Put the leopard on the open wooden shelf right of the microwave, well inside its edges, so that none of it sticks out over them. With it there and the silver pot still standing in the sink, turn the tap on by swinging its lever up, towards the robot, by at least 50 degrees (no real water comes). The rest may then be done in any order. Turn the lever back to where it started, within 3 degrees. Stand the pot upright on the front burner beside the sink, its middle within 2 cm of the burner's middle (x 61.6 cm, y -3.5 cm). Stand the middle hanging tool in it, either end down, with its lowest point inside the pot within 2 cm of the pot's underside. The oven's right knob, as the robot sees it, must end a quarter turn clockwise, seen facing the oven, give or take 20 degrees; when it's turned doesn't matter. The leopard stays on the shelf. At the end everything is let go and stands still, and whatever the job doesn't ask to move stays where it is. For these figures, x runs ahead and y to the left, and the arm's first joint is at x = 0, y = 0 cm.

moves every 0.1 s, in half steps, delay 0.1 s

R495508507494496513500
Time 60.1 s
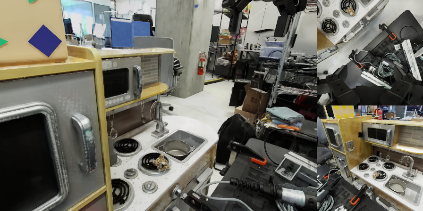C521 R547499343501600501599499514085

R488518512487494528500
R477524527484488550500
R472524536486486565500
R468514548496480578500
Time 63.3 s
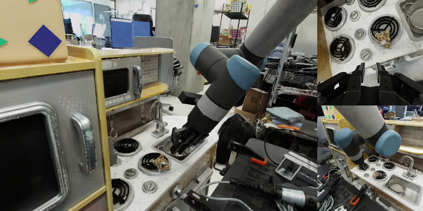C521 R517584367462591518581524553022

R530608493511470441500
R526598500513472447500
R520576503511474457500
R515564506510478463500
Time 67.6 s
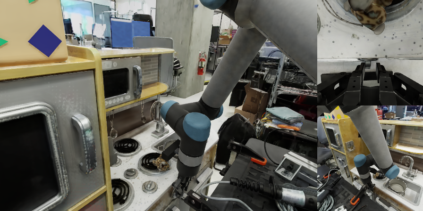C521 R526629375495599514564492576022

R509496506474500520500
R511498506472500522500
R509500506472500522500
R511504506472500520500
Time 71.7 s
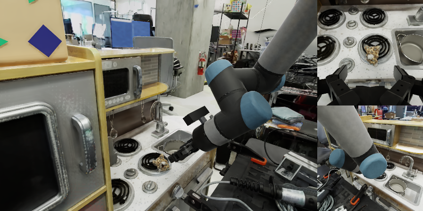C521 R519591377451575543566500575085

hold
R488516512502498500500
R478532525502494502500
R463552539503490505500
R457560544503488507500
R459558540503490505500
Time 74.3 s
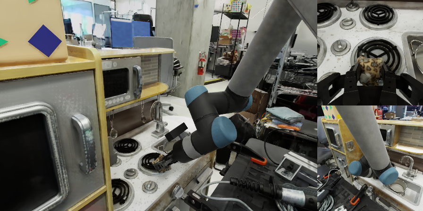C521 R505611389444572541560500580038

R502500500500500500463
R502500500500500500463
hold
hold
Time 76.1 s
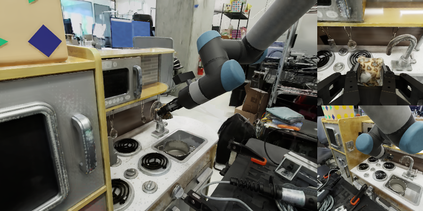C521 R506564413439560551564500577036

R493394594510504512490
R479414596507504509490
R457452592505502507490
R445476588
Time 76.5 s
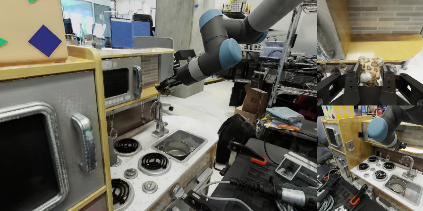C521 R504547430436553556566500575036

R434502581
R431508578
R437516567
R444516558
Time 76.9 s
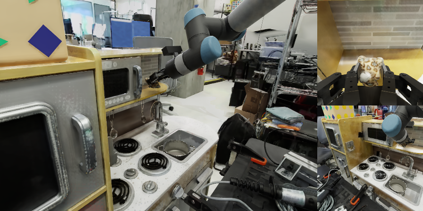C521 R493546445436551557566500575036

R464522537
R478526521
R491530507
R491532507
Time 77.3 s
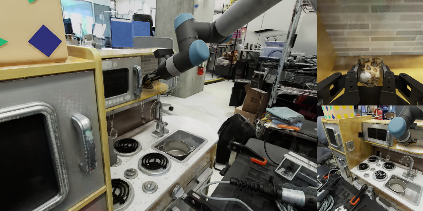C521 R487549451436552556566500575035

R493522505
R495510503
hold
hold
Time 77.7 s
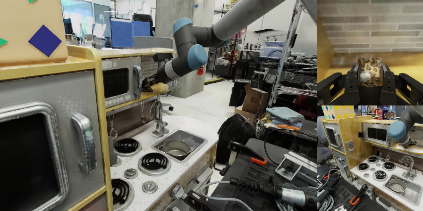C521 R486553452436552556566500575035

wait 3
R500500500500500500530
R500500500500500500530
R500500500500500500530
R500500500500500500523
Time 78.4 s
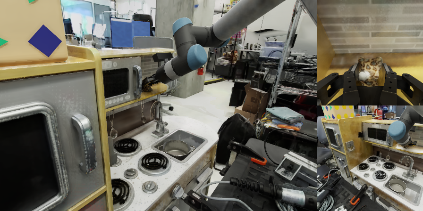C521 R486553452436552556566500575048

R500500500500500500510
hold
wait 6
R519496485
R537490472
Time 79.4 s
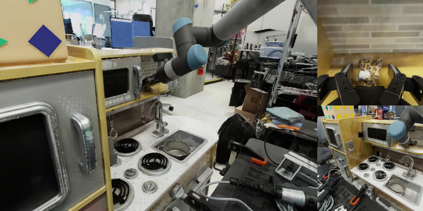C521 R486553452436552556566500575065

R557484459
R564480458
R559482461
R550482466
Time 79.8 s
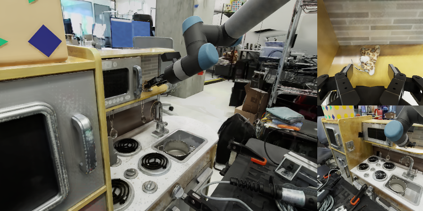C521 R495551445436552556566500575065

R529488480
R515492492
R504496501
R504496501
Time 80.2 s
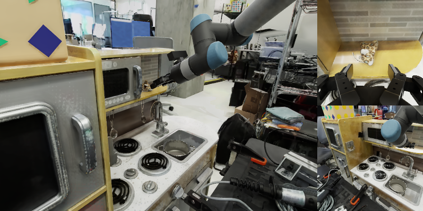C521 R500550441436552556566500575065

R504496501
R504496501
R502496500
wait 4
R526508504502496502500
R549518510504490503500
R582532519503484507500
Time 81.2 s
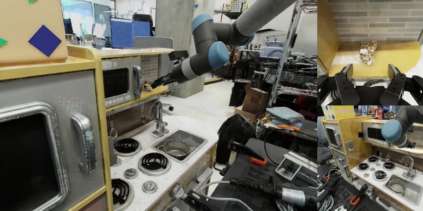C521 R502550442435551556565500576065

R594542523501480508500
R592564531489482518469
R577578535478486523469
R554584539467492527471
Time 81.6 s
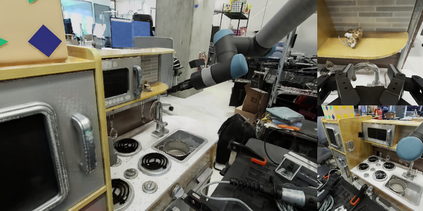C521 R518557446425546547556506583055

R541580537465496527486
R529578535463498528500
R527578535463498528500
R524582538463496527500
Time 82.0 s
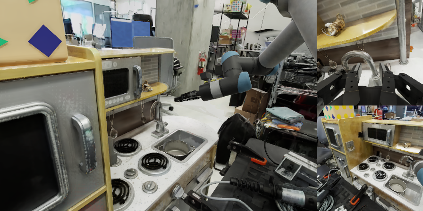C521 R525571453416541536550532580034

R520586540463496527500
R501588547468498523500
R482588552472498522500
R455580556484500512500
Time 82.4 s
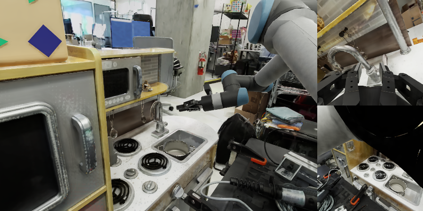C521 R528585461410533526541555573034

R437570553491498507500
R426560543
R427560539
R429554523
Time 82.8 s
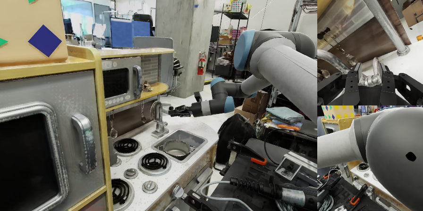C521 R518596471408531524538560570034

R433548516
R444538505
R455532505
R465526501
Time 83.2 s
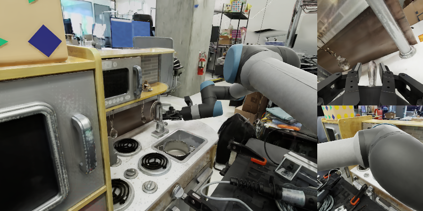C521 R507603474408531524538561570034

R470524499
R480518499
R488514498
R494510497
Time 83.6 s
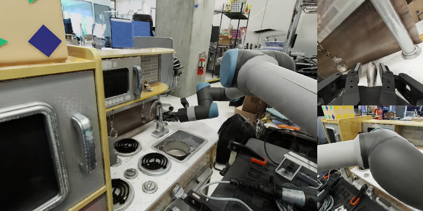C521 R503605475408531524538561570034

R495508495
R495508495
R495508495
R496506497
